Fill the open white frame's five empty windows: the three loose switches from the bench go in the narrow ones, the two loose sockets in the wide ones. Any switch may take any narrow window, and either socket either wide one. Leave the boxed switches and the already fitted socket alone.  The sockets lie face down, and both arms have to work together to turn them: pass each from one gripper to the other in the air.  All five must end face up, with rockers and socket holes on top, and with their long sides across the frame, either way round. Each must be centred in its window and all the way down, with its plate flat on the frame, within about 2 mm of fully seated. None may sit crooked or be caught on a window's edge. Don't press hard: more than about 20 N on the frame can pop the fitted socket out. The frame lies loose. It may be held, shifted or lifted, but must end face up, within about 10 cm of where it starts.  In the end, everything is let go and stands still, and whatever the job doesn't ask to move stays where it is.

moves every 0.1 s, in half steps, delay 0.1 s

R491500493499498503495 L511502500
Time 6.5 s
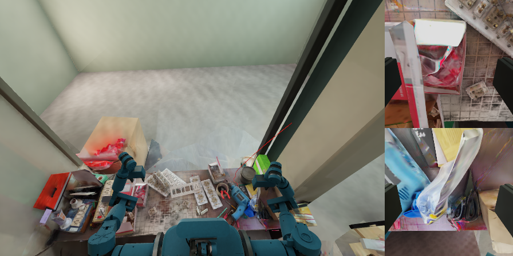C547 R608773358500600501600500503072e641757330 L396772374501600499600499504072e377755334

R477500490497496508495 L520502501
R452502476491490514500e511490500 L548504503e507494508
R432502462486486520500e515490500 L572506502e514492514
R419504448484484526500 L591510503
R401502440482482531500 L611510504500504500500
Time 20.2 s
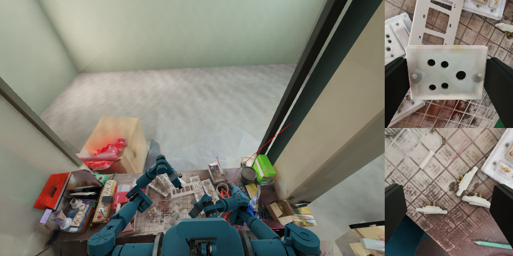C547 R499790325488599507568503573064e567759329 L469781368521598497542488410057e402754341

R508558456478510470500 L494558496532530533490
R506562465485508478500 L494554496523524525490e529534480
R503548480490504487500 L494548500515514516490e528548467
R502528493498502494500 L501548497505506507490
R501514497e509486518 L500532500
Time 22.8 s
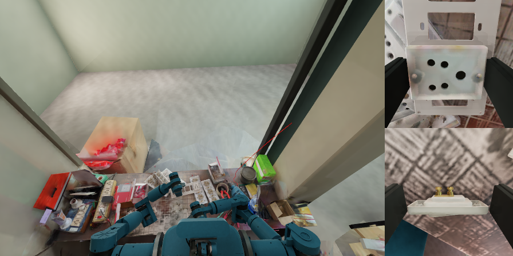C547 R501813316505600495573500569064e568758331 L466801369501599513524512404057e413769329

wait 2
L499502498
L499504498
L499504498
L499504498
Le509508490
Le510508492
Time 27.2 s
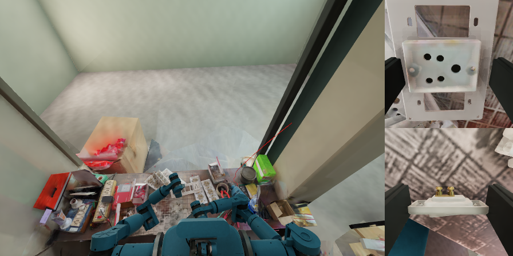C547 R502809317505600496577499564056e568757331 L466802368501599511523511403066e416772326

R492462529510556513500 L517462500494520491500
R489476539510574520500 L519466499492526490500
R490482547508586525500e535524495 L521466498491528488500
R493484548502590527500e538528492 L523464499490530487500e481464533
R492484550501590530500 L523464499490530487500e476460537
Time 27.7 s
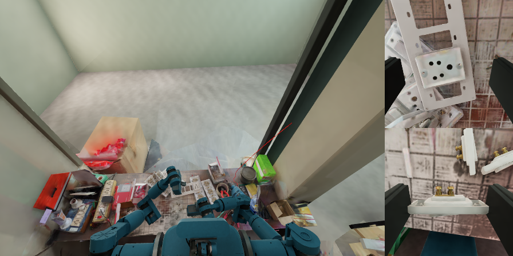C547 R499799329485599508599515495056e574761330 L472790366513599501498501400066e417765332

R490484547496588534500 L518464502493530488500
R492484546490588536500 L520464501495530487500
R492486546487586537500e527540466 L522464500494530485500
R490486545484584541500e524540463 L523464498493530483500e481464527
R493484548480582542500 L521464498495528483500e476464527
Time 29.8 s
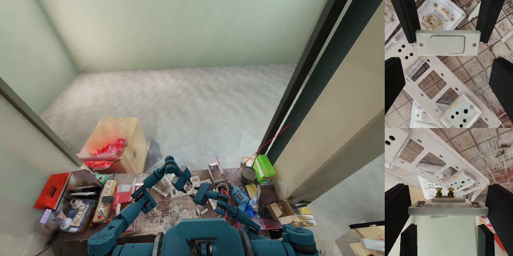C547 R492788359440571537449501414056e585786302 L486783364534592481448501414066e409754341

L510518492
L509518494
L507516495e494500500
L505514496e493498503
L499510498
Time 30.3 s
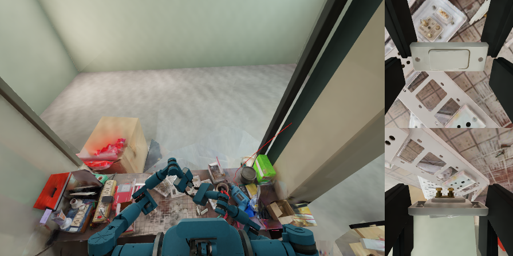C547 R492788359440571537449501414056e585786302 L489787362533592480448500415066e410754341

L502506499
hold
hold
hold
hold
L500500500500500500483
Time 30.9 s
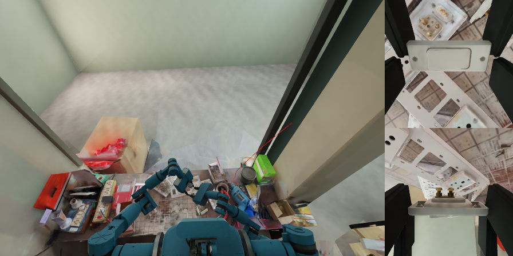C547 R492788359440571537449501414056e585786302 L489788362533592480448500415066e410754341

L500500500500500500483
L499500498500500500492
L500500500500500500493
L500500500500500500494
L500500500500500500494
hold
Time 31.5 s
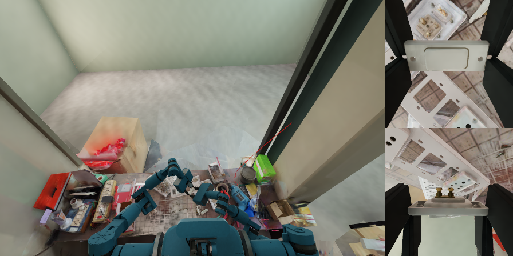C547 R493788359440571537448501414056e585786302 L489788362533592480448500415056e410754340

hold
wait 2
R500500500500500500514
R500500500500500500512
R500500500500500500505
hold
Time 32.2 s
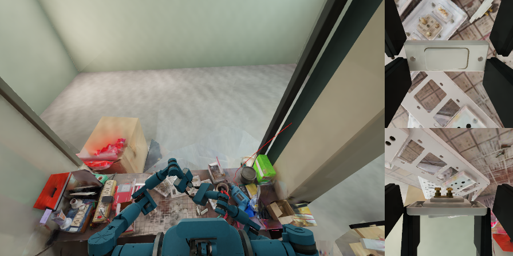C547 R492788359440571537448501414068e585786302 L489788362533592480448500415056e410754340

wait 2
R507492495
R516484492
R524480478492508497500 L500500500499498503490
R532480466484514493500e492486523
R522498453474528489500e466484518 L501504508503486512504
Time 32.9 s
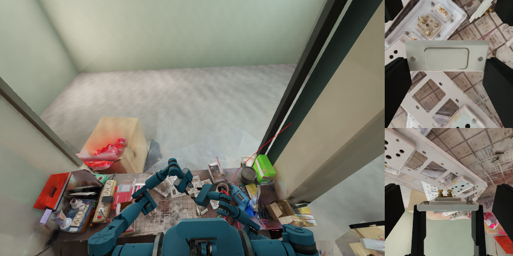C547 R497785354444575535444497417068e582785302 L489788362533592480448499414056e412754341

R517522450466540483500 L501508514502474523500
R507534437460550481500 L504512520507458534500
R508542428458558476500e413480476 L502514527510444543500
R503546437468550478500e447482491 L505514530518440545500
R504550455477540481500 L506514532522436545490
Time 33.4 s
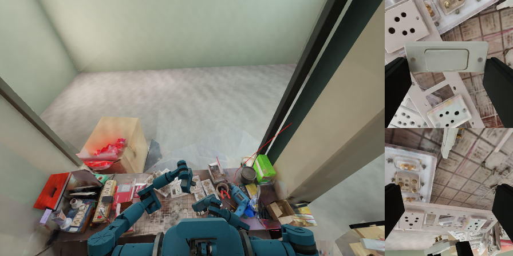C547 R502795339475593525411488456068e568781301 L488792368505600496491497400056e423751341

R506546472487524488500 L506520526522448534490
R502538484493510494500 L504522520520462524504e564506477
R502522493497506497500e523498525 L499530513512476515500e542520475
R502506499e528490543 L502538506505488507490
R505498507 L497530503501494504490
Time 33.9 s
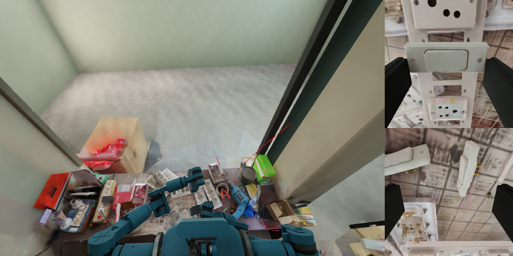C547 R503803334484596521405491469068e567780302 L489799374484598510522513403056e437750338

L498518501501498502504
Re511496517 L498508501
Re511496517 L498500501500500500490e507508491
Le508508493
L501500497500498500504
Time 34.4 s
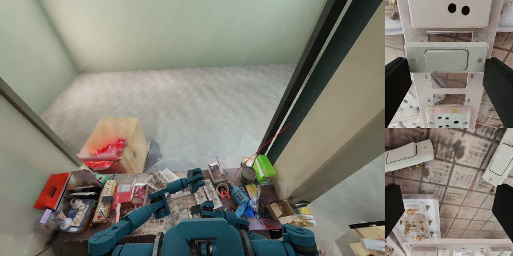C547 R503802335484596522405492469068e569779306 L488802375483598510523514404056e437752337

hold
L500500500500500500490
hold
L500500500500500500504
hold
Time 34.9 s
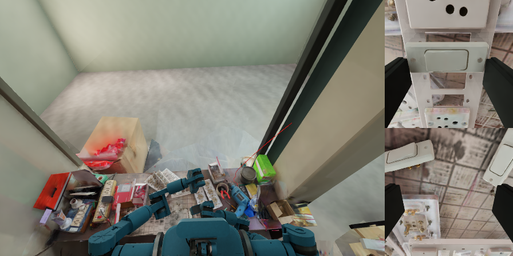C547 R503803335484596521405492469068e569779306 L488802374483598510523513404056e437752337

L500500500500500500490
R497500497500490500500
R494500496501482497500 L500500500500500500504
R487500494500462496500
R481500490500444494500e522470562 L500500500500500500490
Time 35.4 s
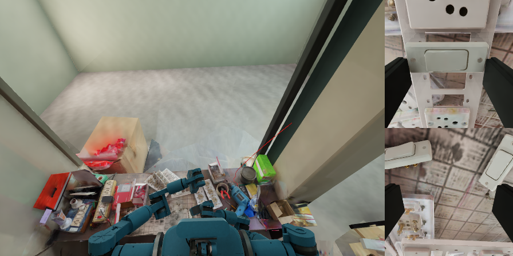C547 R501802333482597518412493453068e571776310 L488802374483598510523513404056e437752337

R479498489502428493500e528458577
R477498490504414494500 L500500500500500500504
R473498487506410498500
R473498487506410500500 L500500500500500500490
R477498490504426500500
